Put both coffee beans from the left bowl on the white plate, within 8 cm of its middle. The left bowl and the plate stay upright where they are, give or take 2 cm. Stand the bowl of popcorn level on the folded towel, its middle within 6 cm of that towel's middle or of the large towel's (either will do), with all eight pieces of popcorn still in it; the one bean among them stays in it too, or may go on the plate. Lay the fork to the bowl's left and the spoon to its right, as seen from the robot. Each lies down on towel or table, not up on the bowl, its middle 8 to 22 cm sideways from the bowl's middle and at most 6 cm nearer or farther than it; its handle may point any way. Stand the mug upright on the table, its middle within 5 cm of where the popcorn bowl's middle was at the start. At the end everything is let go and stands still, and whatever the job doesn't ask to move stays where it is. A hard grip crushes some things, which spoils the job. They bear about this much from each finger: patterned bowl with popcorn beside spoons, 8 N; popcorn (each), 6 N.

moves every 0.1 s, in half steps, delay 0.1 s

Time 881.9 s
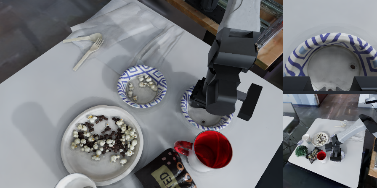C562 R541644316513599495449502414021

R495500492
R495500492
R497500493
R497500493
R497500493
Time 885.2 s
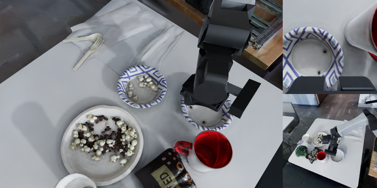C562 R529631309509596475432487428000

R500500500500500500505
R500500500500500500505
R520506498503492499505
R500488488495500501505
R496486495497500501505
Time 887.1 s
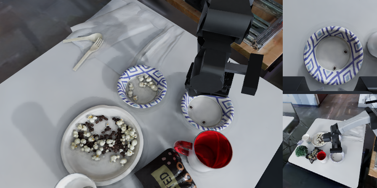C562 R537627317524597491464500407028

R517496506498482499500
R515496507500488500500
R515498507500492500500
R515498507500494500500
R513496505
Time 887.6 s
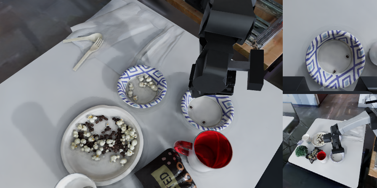C562 R538627317526596493473500404028

R510492503
R504490500
R500492500
hold
hold
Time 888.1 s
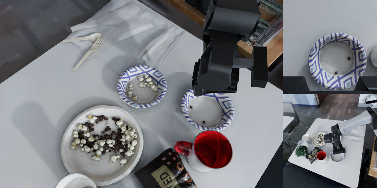C562 R539626318526596492474499403028

hold
R500518496500500500494
R499534490500500500494
R499552486
R501566482
R501574487505500499500
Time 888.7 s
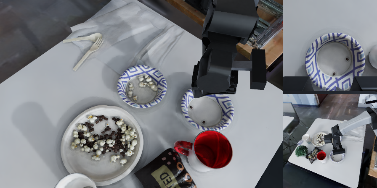C562 R539628316525596490474496403021

R502580492511500497500
R500576496511500497500
R500568493508502498500
R500558493507502500500
R499556497508502498500
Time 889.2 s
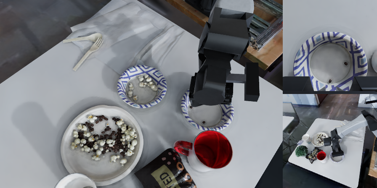C562 R539636313525596490475496403021

R502548501508500498500
R501542503507502500500
R499536502505502499500
R501536503507502500500
R501534503507502500500
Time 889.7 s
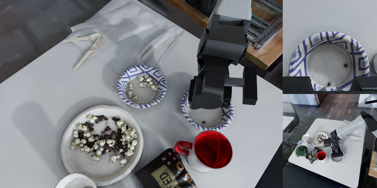C562 R539639312525596490475497403021

R500534504507502500500
R500528504505502499500
R498518503
R499508502
hold
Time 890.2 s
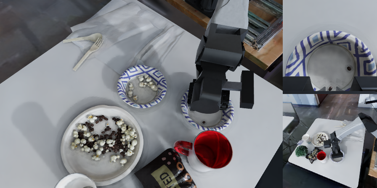C562 R539643313526596493475499403021

hold
hold
R497502501502500501485
R497500501502500501485
hold
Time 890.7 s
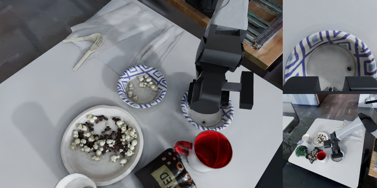C562 R539643313526596493474500403005

R498498499500500500505
R498498499500500500505
R498498499500500500505
R498498499500500500505
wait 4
R498498499500500500520
R498498499500500500520
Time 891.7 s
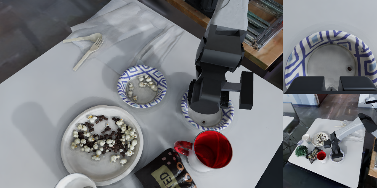C562 R539643313526596493474500403007

R498498499500500500509
R498496499
R498496496
R498496496
R498496496
R498494496
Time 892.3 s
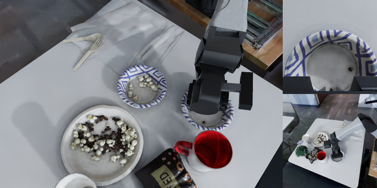C562 R539644313526596494474500403021

R499494495
R499494495
R499494495
R499496497
hold
hold
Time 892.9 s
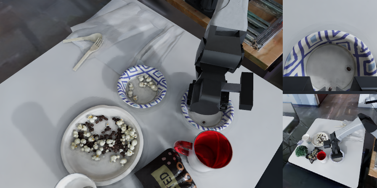C562 R539643313525596493474500403021

R500500500
R500502500
R501504503502498501500
R501508505
R501506503
R500506504
R501506505
R501506503
R501506505
R500506504
R501506505
R502506504
R502506504
R502506504
R502504504
R502504504
R502502504
R502502504
R502502504
R502502504
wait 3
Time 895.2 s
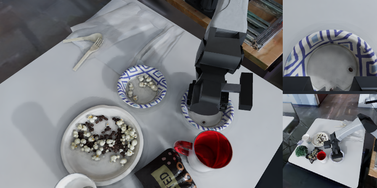C562 R539644313525597494475501403021

hold
R500500500500500500485
R500500500500500500485
hold
hold
hold
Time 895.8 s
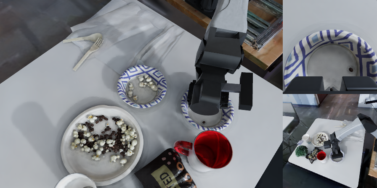C562 R539644313525597494475501403004

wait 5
R499478495495500501500
R499456490489500503500
R498420485485504502500
R496386479482508503500
R461370465474530505500
R423366445464554506500
R378392443459582506500
R340420448457604502500
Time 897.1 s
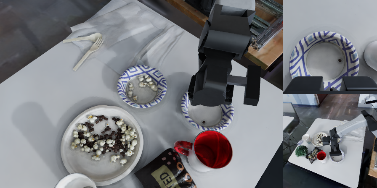C562 R535632310523596484463493407004

R325440458461618500500
R326450463463622496500
R331462459461622495500
R332482465464622490500
R340504474468618488500
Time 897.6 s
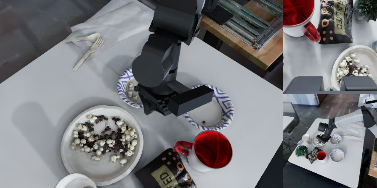C562 R501624299495586450414471459004

R344510476468614490500
R376528477474590494500
R406542478477568496500
R442548484486542496500
R462544486489526498500
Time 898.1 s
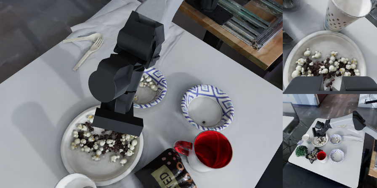C562 R478634293468580449405472515004

R468526488491516499500
R471512490490512501500
R475500492492510502500
R475490495492508502500
R478488498495508501500
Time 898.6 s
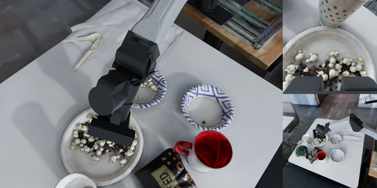C562 R476641292466580450406473521004

R479488497495506501500
R479488497495506501500
R479488497493506500500
R480488498495506501500
R484490500495504501500
R491494499
